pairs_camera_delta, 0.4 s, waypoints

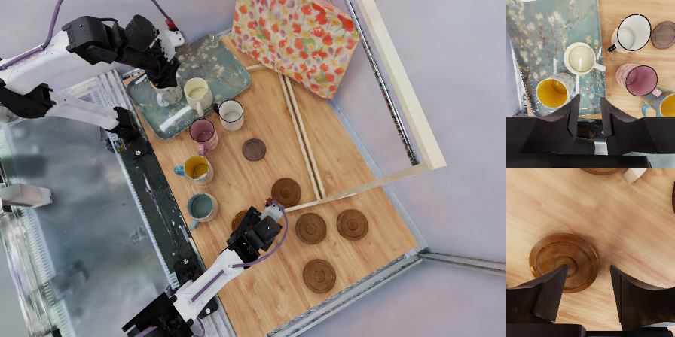R 15 214 877, 23 -14 96, 83 54 -12, 69. L -246 -278 768, 51 -9 86, 48 86 -19, 35. Camera 931, 0 -23 -97

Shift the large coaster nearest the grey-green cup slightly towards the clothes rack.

R: position x=+0 y=+3 z=+16 rotation rx=+0.6 ry=-0.1 rz=-1.2 grip=-1 | L: position x=-1 y=+2 z=+2 rotation rx=-0.2 ry=-0.2 rz=+0.5 grip=-1
